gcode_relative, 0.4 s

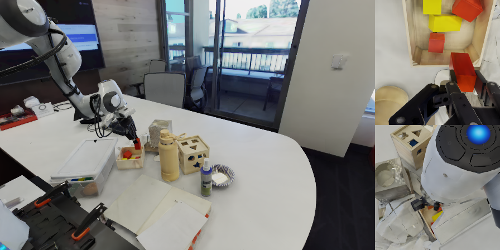R 619 151 132, 18 -17 -97, 81 58 5, 29. Camera 16 -546 658, 77 46 -45, 50 -86 -2

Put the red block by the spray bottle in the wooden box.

G91 G1 X-0.1 Y0.9 Z-25.6 A0.2 B0.2 C0.0 S0.0
